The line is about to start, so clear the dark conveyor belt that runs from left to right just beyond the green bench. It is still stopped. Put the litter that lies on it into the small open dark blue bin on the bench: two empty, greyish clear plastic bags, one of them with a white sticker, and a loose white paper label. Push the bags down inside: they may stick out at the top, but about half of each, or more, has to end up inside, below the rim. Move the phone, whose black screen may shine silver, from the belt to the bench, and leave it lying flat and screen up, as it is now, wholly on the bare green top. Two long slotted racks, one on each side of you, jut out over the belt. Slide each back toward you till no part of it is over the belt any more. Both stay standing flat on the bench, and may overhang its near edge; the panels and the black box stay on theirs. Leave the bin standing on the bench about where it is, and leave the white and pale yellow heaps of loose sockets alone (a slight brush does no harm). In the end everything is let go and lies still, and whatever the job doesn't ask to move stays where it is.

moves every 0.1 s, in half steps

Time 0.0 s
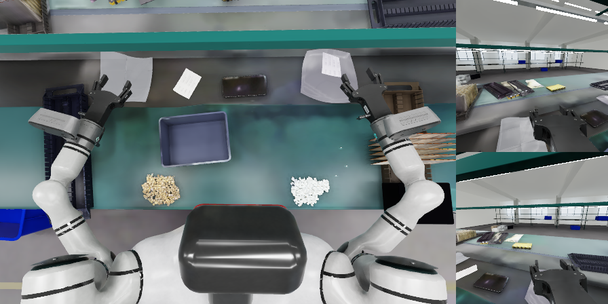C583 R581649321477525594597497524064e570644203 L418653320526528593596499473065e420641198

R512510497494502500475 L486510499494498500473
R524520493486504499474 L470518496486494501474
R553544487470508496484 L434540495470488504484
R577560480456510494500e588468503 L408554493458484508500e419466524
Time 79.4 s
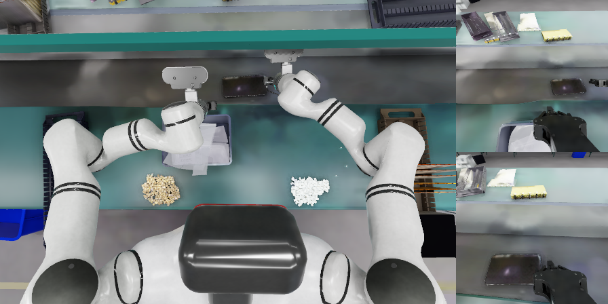C583 R534697339497588548600499506000e572616263 L476679314500590544600500501000e427614265

L537578606508494500500e566526497
L533580594506496500500e570522498
L534576582504496498500
L527550557
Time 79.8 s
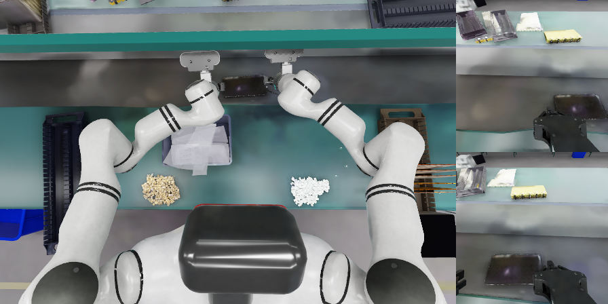C583 R534697339497588548600499506000e572616263 L481695333497588547600500505000e439617265

L520528533
L515512515
L506504502
L504502498
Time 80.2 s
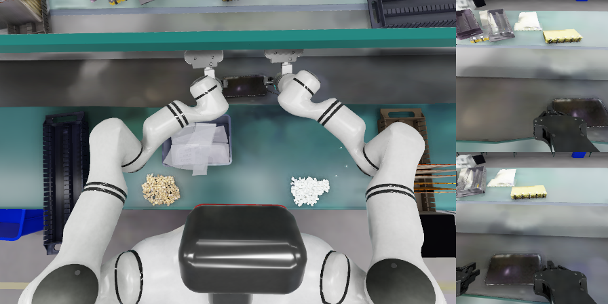C583 R534697339497588548600499506000e572617263 L483697336498588547600500505000e444616265

hold
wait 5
R500514498498502500500 L502514500500498500500
R502528498 L504528500
R494534498 L508532498
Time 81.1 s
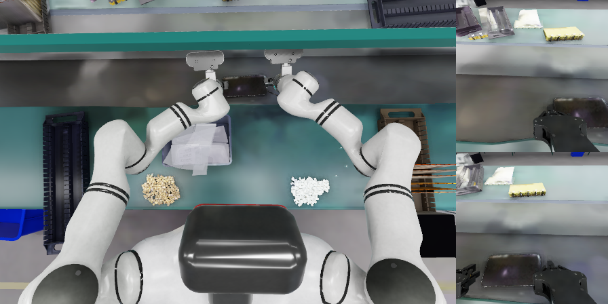C583 R535701340498588547600499505000e571617263 L483701336498588547600499506000e446617265

R488536497 L512532501
R488526495 L512522501
R488514497 L510512499
R494506500 L504504500
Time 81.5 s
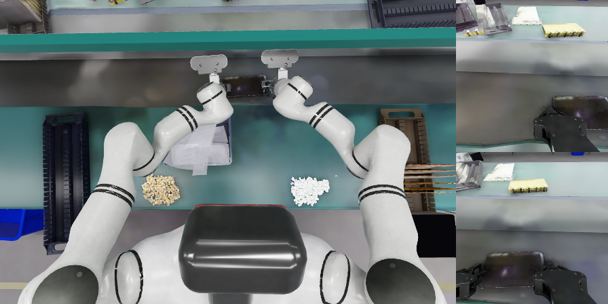C583 R533705339498588547600500505000e569619262 L485705336498588547600499506000e449618264

Le506490506
Le504490506
L500496506
L500496504
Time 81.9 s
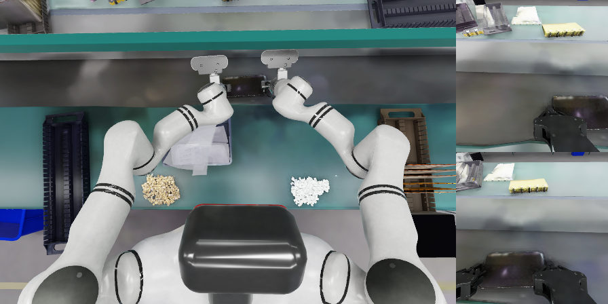C583 R533705339498588547600499505000e568619262 L485706336498588547600499505000e450617264

hold
hold
hold
R496502500 L502502500
R492504500 L506504500
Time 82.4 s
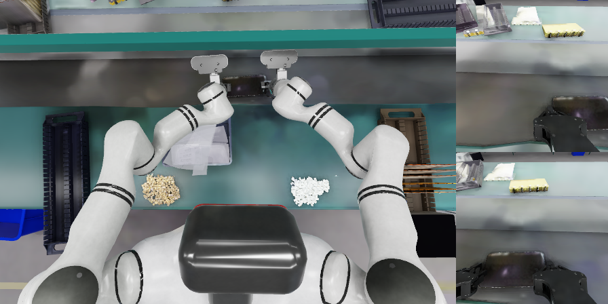C583 R532706339498588547600499505000e568620262 L485706336498588547600500506000e450617264

R488504499 L510506501
R486502501 L516504499
R482500501 L520502499
R478498499 L524500501
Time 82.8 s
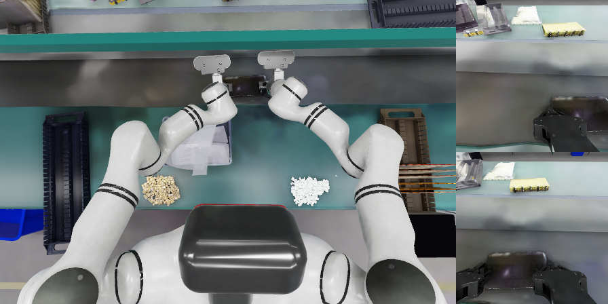C583 R531706339499588547600498505000e566620262 L486706337496588547600501507000e453616264

R478498499 L524500499e524486501
R478498499 L524498497
R478490499 L524490497
R478482499 L524482499
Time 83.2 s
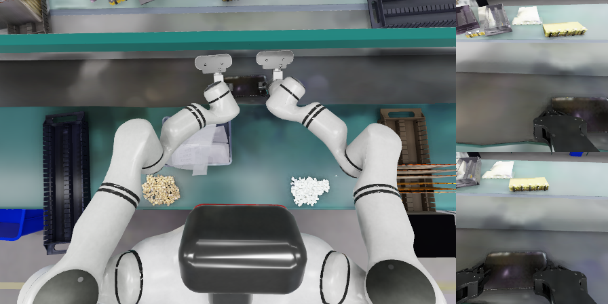C583 R531706339501589547600497504000e566619263 L487705337495588547600502507000e455614265

R482470495500500506500 L528472497
R488460493500502506500 L532466494500506496500
R509472478502508506500 L553476489500514496500
R524486463502512506500 L569490482500520494500
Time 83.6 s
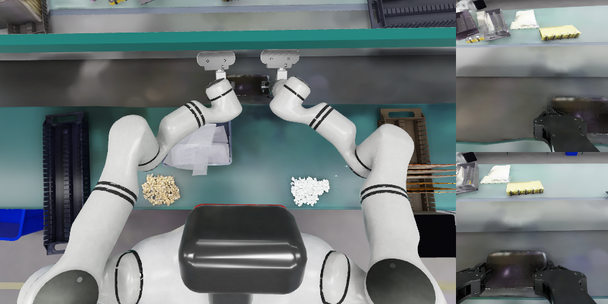C583 R534701335502589546600498499000e571619261 L490701336496588547600503503000e454613266

R541496452500516502500 L588496472500524494500
R545496448500518502500 L592498469500526494500e524490499
R543496444502518502500 L590498463500526494500e520488501
R539496442502518504500 L586496458498524492500
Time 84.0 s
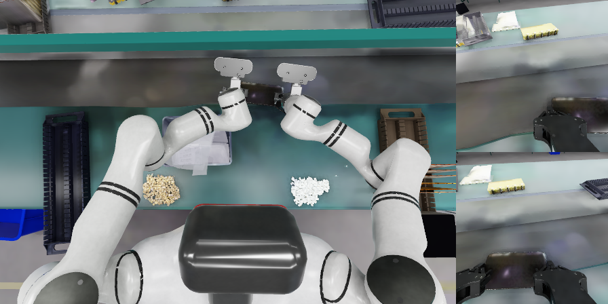C583 R546701323510589546599498483000e580622255 L502701330503588547599503488000e457612266

R531498436500514504500 L581498452498522494500
R525498433502512504500 L575500444498520494500
R516496431502510504500e527524451 L564500433498518494500
R508496428502508504500 L556500429498516494500
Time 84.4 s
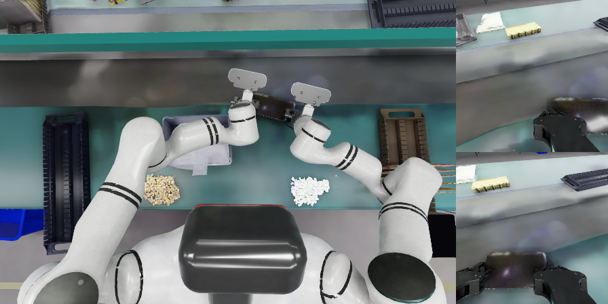C583 R555700308515588544596497473000e587626245 L511701320509588546597503477000e457612265

R502496428502508504500 L548500426498516496500
R500498428500508504500 L546500426498516496500e500496502
R497496436502506504500 L544500430498514494500e504492502
R495496446502504506500e519496479 L541496440498512494500
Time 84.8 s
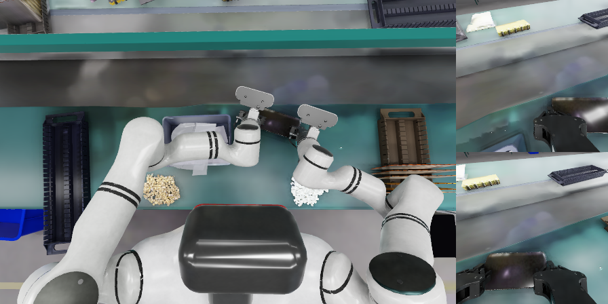C583 R558701293519588543594497466000e590629237 L516701308512588546595503470000e457612265

R490506465502502506500e516490497 L534506458498510496500
R491512487 L532516470498508496500
R486510501 L527516479498506494500
R484510505 L525514483498504494500e510492501
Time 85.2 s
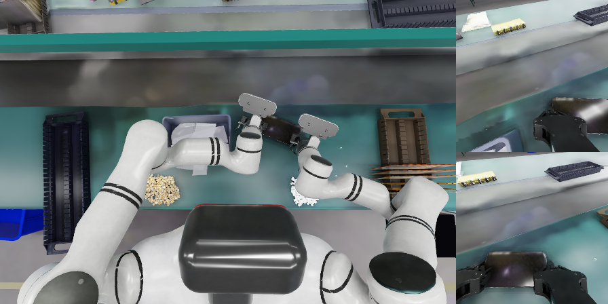C583 R559703289519588542593497465000e593628236 L517704305513588546595503468000e457613265

R486504505e507482518 L517508487498502494500e508486506
R490500503e513476523 L512500493498504496500
R500492506 L506498496498504496500
R508494500 L500498498498504496500
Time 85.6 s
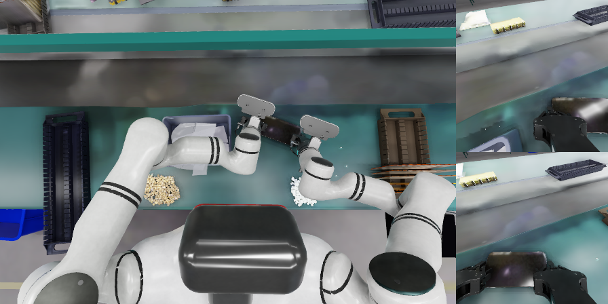C583 R559704289517589543594499465000e595625238 L517704305515588545594501467000e457611266

R512498499 L492500500
R516498497e518478509 L486500505
R512498497e511480513 L490500505e494490508
R508496504 L498500504e502490506
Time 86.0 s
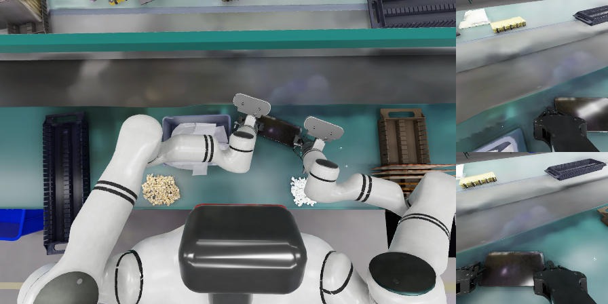C583 R561704288516589544594500466000e597622238 L516704305516588545594500466000e454611267

R502498504
hold
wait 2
R502486500 L498484500
R502474500 L498468500
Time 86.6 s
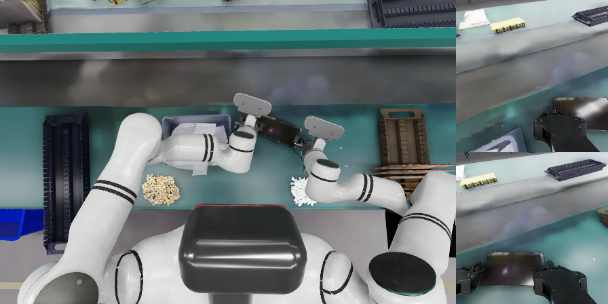C583 R561702288516589544594500466000e598621239 L516702305516588544594500466000e454609268

R502452504 L498442500500500500540
R504436504 L496424500500500500540
R515434527500500498540 L484412495500500500540
R528442547500500498540 L472408491502500500535
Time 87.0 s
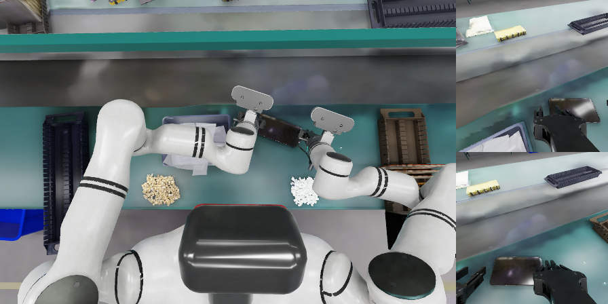C583 R562690291516589543594500466019e600616243 L514687303516588544594500466047e450600272

R535448560502500498540 L465408488502498500523
R535454562500500500535 L463410486502498500511
R526466547500502500522 L470432490
R518478533502502500510 L480454497
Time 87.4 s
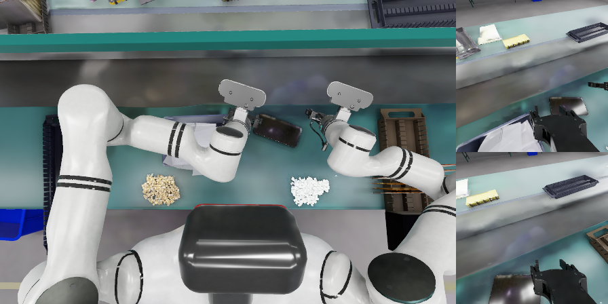C583 R568682302516589544594500466063e603607246 L508671300516588545594500466063e444592274

R507492512 L490478497e490498501
R504496504 L498492500e496508500
hold
hold
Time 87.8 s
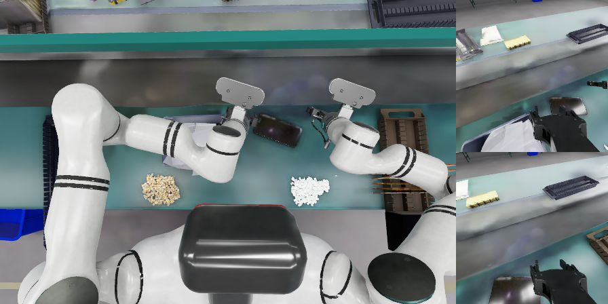C583 R569681303516588544594500466064e603606246 L507669300516588545594500467063e443591274

hold
hold
hold
hold
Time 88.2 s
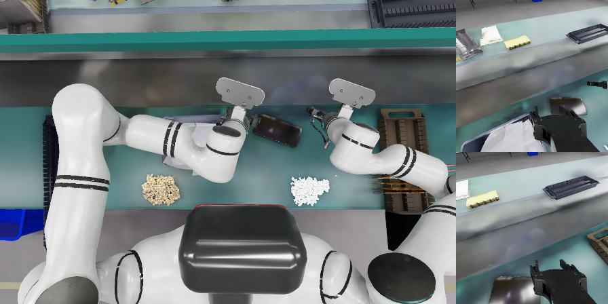C583 R569681303516588544594500466064e603606246 L507669300516588545594500467063e443591274

hold
hold
hold
hold
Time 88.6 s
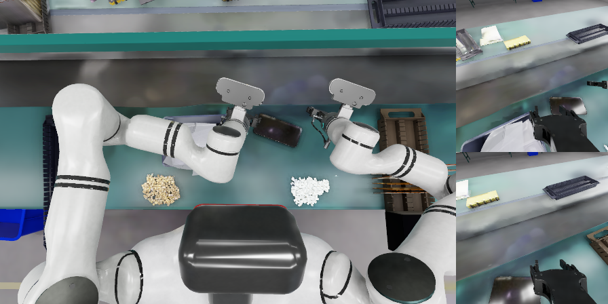C583 R569681303516588544594500466064e603606246 L507669300516588545594500466063e443591274

hold
hold
hold
hold
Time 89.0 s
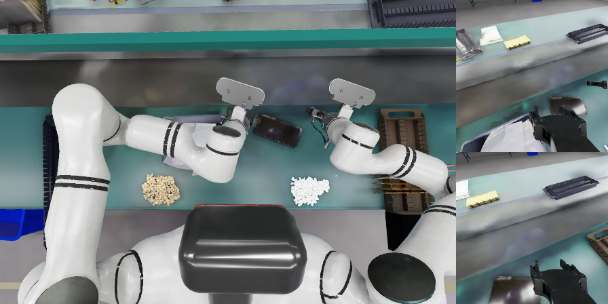C583 R569681303516588544594500466064e603606246 L507669300516588545594500466063e443591274

done
